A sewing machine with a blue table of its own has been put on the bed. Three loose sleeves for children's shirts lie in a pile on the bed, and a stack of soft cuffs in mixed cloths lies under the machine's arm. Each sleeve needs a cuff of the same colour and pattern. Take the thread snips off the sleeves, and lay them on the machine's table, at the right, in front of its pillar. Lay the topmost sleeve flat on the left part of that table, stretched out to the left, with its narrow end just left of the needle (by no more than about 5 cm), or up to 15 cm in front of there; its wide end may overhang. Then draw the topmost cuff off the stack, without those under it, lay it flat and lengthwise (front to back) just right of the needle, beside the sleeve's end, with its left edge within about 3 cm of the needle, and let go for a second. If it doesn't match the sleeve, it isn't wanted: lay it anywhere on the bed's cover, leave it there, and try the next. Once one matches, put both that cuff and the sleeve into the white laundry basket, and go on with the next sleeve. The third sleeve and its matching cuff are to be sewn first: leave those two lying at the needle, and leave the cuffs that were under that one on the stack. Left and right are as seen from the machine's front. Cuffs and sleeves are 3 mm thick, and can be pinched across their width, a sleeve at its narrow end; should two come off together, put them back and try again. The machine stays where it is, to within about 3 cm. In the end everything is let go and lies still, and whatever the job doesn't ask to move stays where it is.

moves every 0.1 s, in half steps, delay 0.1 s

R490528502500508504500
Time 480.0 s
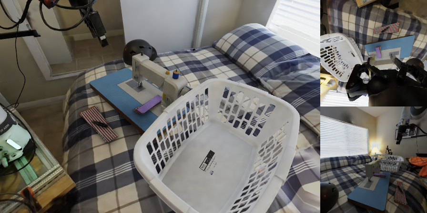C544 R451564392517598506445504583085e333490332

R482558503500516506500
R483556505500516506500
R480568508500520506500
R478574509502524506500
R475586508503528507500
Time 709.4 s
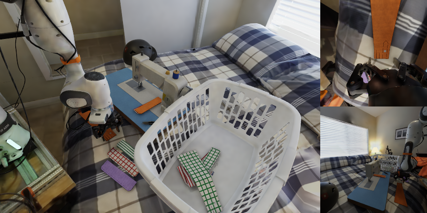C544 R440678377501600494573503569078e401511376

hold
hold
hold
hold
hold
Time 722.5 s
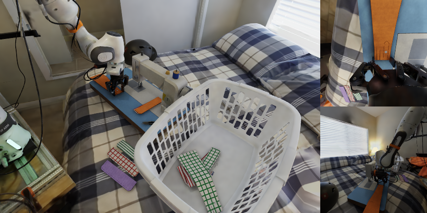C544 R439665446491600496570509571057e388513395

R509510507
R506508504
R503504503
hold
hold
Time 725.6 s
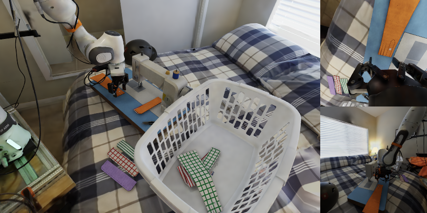C544 R443662442495600499550504586074e388510391

R526498453501446497500
R533496454499446498500
R542492455499446498500
R549490457500446500500
R554488457501446502500
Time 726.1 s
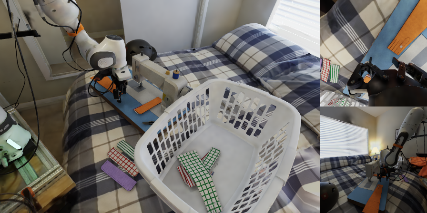C544 R448663432496600499516502599074e392509386

R559486459501444502500
R562486460499444503494
R561486458499444503494
R559486459498446505494
R557488460498446505500
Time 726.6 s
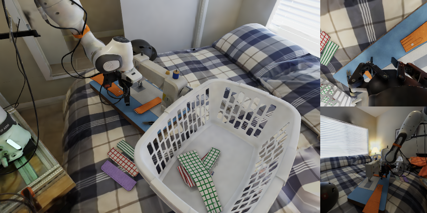C544 R458661425496600500482499598067e397509380

R557490460498446505500
R557492460498446505500
R555500461498446505500
R553504459498446505500
R540508471497460503500
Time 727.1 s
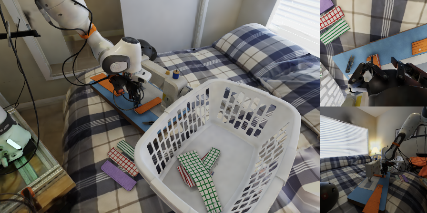C544 R466658417494600500451497587066e400510374

R535518475497466503500
R531524481496470501500
R529528482496472501500
R526524485496478501500
R523524488496486501500
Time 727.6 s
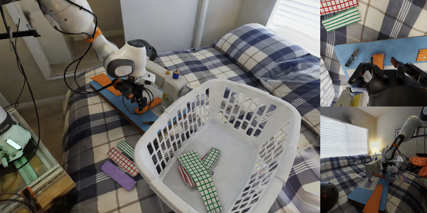C544 R470661413493600500435495575066e404512372

R520524492496490501500
R519524493496492500500
R519526493496494500500
R519526493496494500500
R521522494496496500500
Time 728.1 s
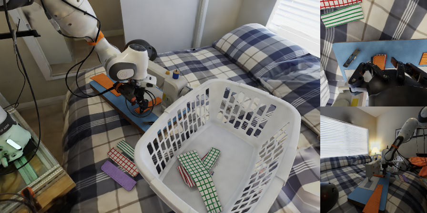C544 R471664413492600499431495572066e406514372

R521516494
R521510494
R519508493
R519506493
R517506493
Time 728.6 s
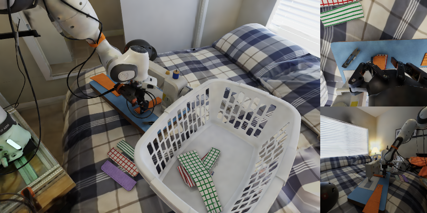C544 R472666413492600499430495572066e407516372

R515506494
R509506494
R503504497
hold
hold
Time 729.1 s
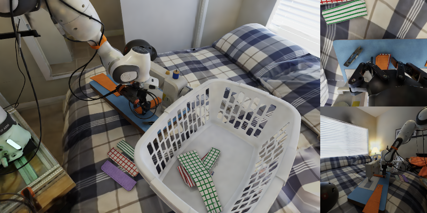C544 R474667412492600498429496571066e409517372

R496496501
R496496501
R496496501
R496496501
R498496501
R498496501
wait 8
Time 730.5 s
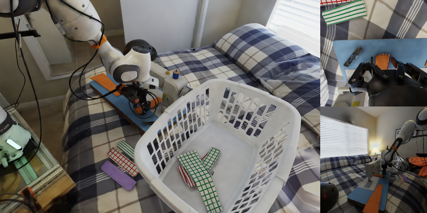C544 R474667412492600497430496571066e409517372

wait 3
R497502497
R495502498
R495502498
R497502497
hold
hold
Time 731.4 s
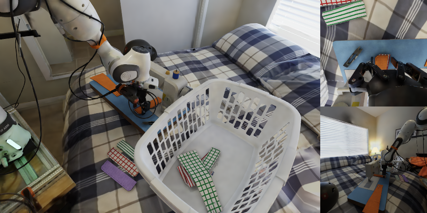C544 R473666412492600497430496571066e408517372

hold
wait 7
R501500502502500499470
R501500502502500499470
R501500502500500500474
R500500500500500500484
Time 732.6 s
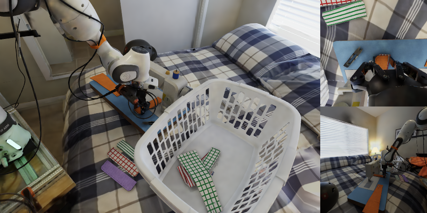C544 R473666412492600498430496571050e408517372

R500500500500500500490
R500502500500500500490
R500500500500500500490
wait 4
R500482500
R500464500
R500454500
R496450500
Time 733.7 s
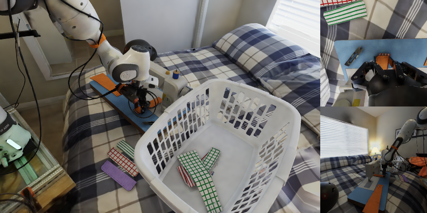C544 R474665412493600498430497571047e408516372

R490462497
R487476499
R487490501
R487496501
R488498503
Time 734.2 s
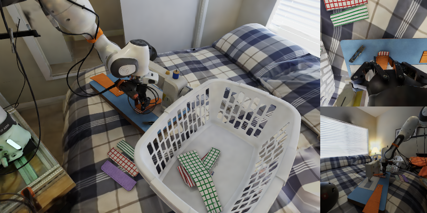C544 R475659411495600497430498571047e405513371

R491498504
R495496504
R499496503
hold
hold
